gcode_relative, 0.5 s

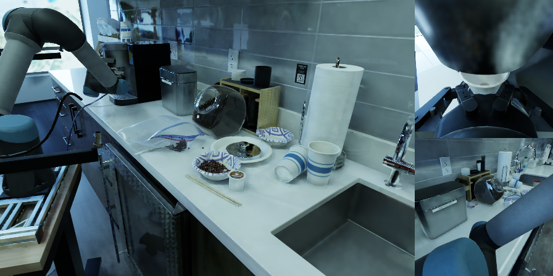R 246 793 116, 28 82 -50, 94 -33 -1, 74. Camera 391 -888 460, 22 89 -40, 97 -23 1

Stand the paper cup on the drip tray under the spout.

G91 G1 X0.2 Y0.2 Z-2.4 A0.1 B0.0 C0.2 S85.0
